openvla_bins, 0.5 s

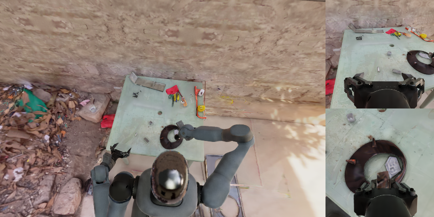R 120 239 1447, -15 30 94, 88 -40 27, 33. L -278 271 1283, 31 -37 88, 93 31 -20, 103. Camera 1430, 2 -51 -86

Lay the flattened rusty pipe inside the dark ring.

119 128 139 129 120 112 0 128 128 128 128 128 128 255
